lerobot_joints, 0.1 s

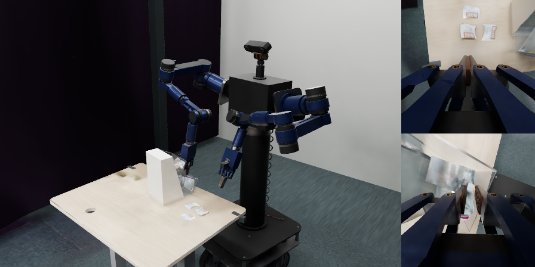R joints 0 81 -83 -95 -80 -19, 390 -92 80, 9 -13 -99, -94 -33 -4, 15. L joints 2 67 -111 123 -82 68, 342 148 103, 46 2 -89, 4 -100 0, 0. Torso joints 30. Base. Camera 1347 1293 923, -57 -75 -34, -79 61 0
{"right_j1.pos": -0.1, "right_j2.pos": 81.5, "right_j3.pos": -82.9, "right_j4.pos": -95.1, "right_j5.pos": -80.1, "right_j6.pos": -19.3, "right_grip.pos": 19, "left_j1.pos": 2.2, "left_j2.pos": 67.5, "left_j3.pos": -111.3, "left_j4.pos": 122.9, "left_j5.pos": -82.1, "left_j6.pos": 68.1, "left_grip.pos": 0, "t1.pos": 30.0, "forward.pos": 0.0, "left.pos": 0.0, "turn_left.pos": 0.0}

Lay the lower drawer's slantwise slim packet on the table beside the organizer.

{"right_j1.pos": -0.2, "right_j2.pos": 81.1, "right_j3.pos": -83.6, "right_j4.pos": -95.2, "right_j5.pos": -80.1, "right_j6.pos": -19.0, "right_grip.pos": 9, "left_j1.pos": 2.2, "left_j2.pos": 67.5, "left_j3.pos": -111.3, "left_j4.pos": 122.9, "left_j5.pos": -82.1, "left_j6.pos": 68.1, "left_grip.pos": 0, "t1.pos": 30.0, "forward.pos": 0.0, "left.pos": 0.0, "turn_left.pos": 0.0}
